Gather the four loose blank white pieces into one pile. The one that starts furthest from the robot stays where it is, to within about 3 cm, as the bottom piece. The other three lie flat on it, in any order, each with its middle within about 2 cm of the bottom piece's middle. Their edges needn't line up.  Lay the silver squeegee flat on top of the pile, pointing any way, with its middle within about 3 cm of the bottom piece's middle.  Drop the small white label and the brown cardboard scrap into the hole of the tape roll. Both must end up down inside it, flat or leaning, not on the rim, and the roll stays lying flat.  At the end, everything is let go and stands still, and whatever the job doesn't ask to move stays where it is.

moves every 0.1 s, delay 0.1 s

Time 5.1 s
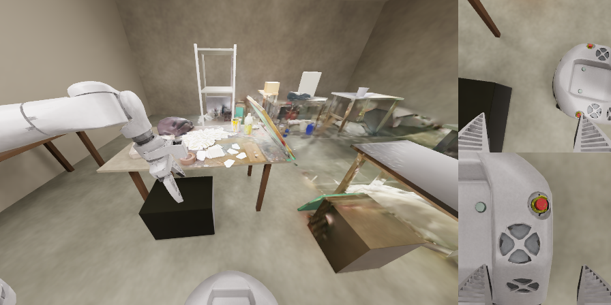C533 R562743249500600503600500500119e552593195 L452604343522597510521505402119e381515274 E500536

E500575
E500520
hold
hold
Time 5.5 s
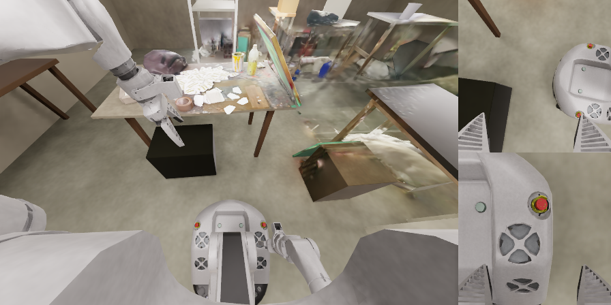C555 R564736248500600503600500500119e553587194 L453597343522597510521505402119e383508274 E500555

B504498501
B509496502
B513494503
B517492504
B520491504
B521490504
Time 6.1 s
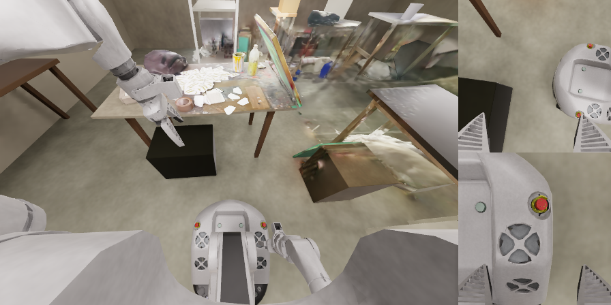C556 R564739248500600503600500499119e553590194 L454600343522597509520505402119e383511274 E500555

B521490504
B521490504
B521490504
B521490504
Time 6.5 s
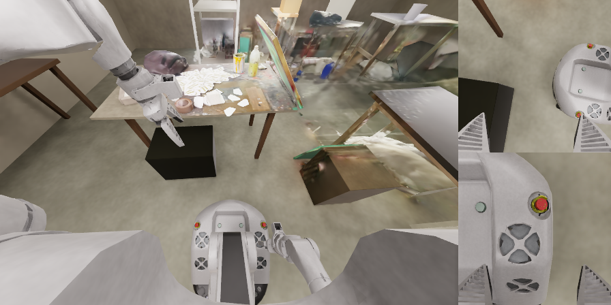C556 R567739247500600503600500500119e557590193 L456601341522597510521505402119e386512272 E500555

B521490504
B521490504
B521490504
B521490504
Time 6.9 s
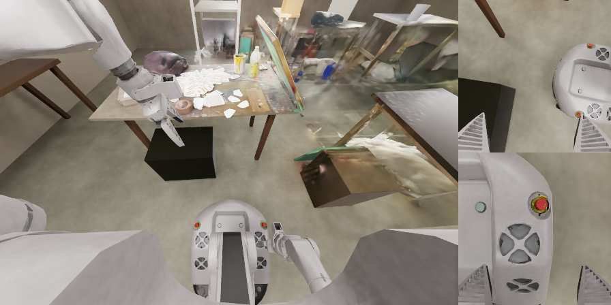C555 R560740249500600503600500500119e550591195 L449601343522597510521505402119e379512274 E500555

B520490504
B520489504
B520489504
B521489504
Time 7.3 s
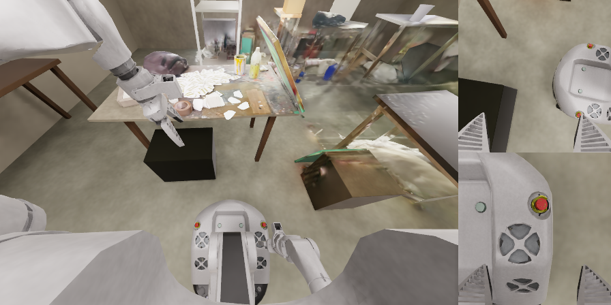C556 R564739247500600503600500500119e553590193 L453600341522597510521505402119e383511272 E500555

B521490504
B521490504
B521490504
B521490504
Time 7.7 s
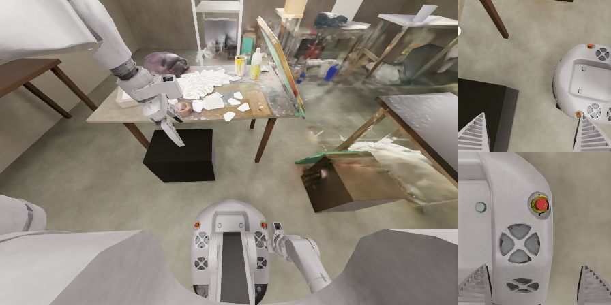C556 R565738250500600503600500500119e554589197 L453600345522597510521505402119e383511276 E500555

B521490504
B521490504
B521490504
B521490504
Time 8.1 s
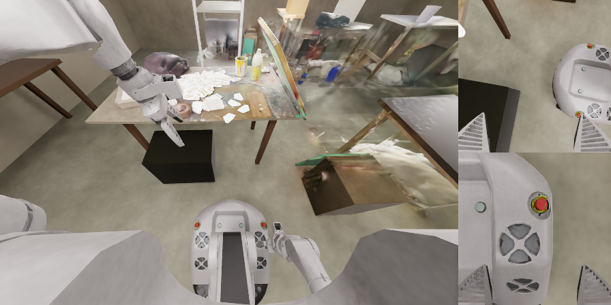C556 R559737252500600503600500500119e549588198 L449598346522597510521505402119e378509277 E500555

B521489504
B521489504
B520489504
B520490504
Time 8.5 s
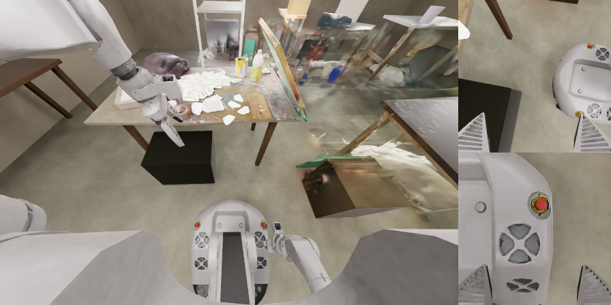C555 R564737248500600503600500500119e554588194 L453598342522597510521505402119e383509273 E500555

B520490504
B521490504
B521490504
B521490504
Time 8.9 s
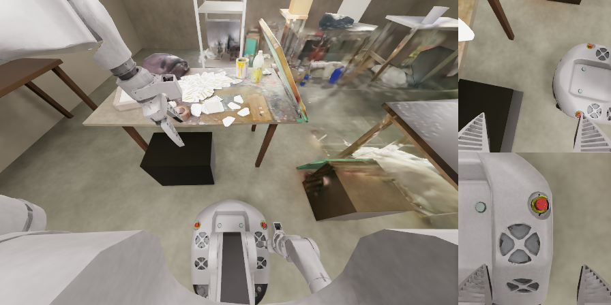C555 R566735249500600503600500500119e556586195 L455597343522597510521505402119e385508274 E500555

B521490504
B521490504
B521489505
B521489504
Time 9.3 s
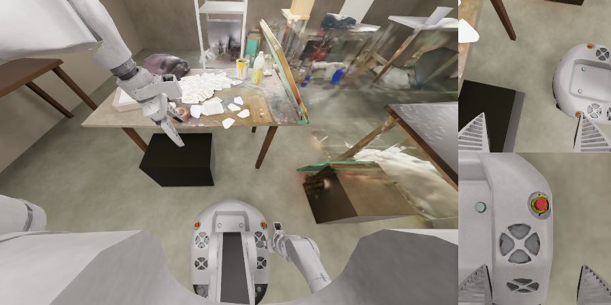C556 R563738246500600503600500500119e552589192 L452600341522597510521505402119e382511272 E500555

B521489504
B521490504
B520490504
B520490504
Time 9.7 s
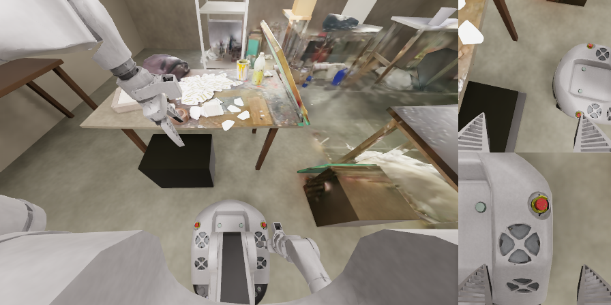C555 R563739248500600503600500499119e552590194 L453601343522597509520505402119e382512275 E500555

B520490504
B520490504
B521490504
B521489504
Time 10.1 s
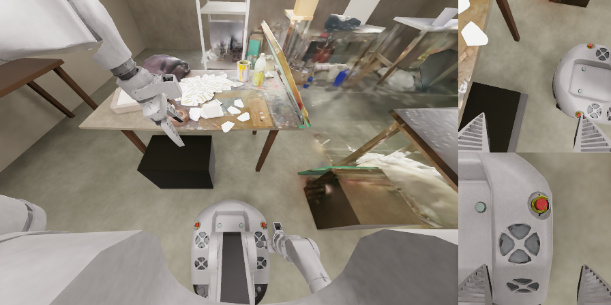C555 R563738248500600503600500500119e552589195 L452599343522597510521505402119e382510274 E500555

B521489504
B521489504
B521489504
B521490504
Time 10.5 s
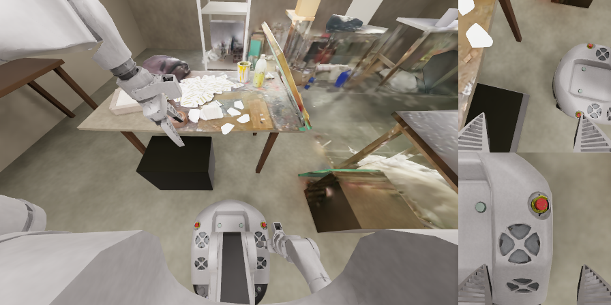C556 R565735247500600503600500499119e554586193 L455597342522597509520505402119e384508274 E500555

B521490504
B521490505
B520490504
B520490504
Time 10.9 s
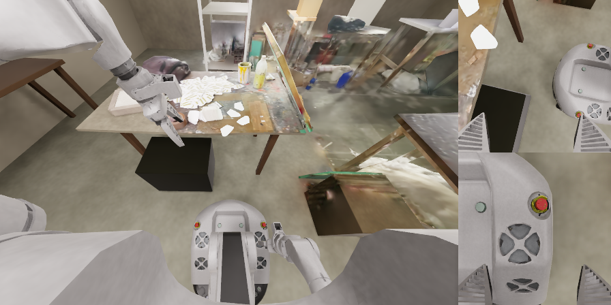C556 R569734249500600503600500500119e558585195 L457596343522597510521505402119e387507273 E500555

B520489504
B521489504
B521489504
B521490504
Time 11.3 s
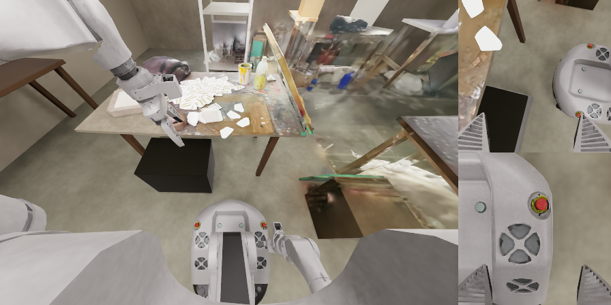C556 R564738247500600503600500501119e554589193 L453599341522597510521505402119e383510272 E500555

B521490504
B521490504
B520490504
B520489504
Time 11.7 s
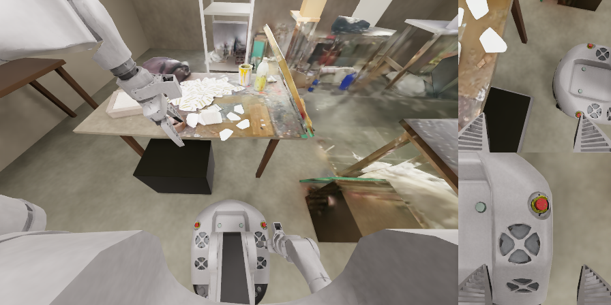C555 R564737250500600503600500501119e553588196 L452599344522597510522505402119e382510274 E500555

B520489504
B521489504
B521490504
B521490504
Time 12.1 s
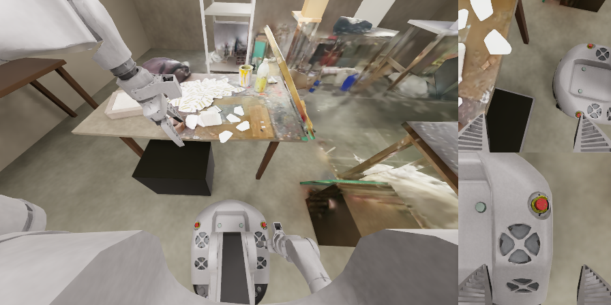C556 R566737242500600503600500500119e555588188 L455599336522597510521505402119e385510267 E500555

B521490504
B521490504
B520489504
B520489504
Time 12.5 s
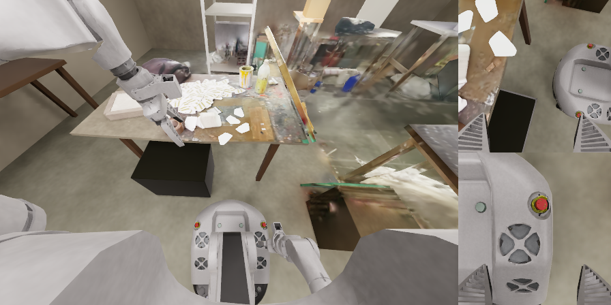C557 R563740241500600503600500499119e551591187 L453601336522597509520505402119e382512268 E500555

B520489504
B520489505
B521490504
B521490504
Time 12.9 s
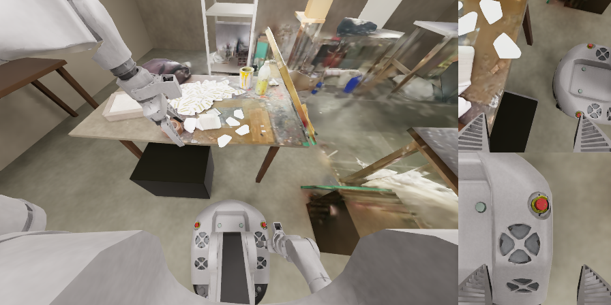C555 R564736252500600503600500501119e553587198 L452597346522597510522505403119e382508276 E500555

B521490504
B521490504
B521489504
B520489504
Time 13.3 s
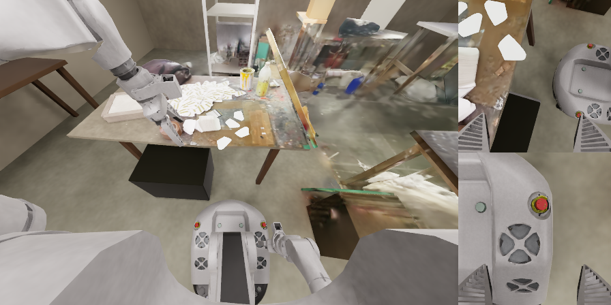C555 R565737250500600503600500500119e554588196 L453598344522597510521505402119e383509274 E500555

B520489504
B520489504
B520490504
B521490504
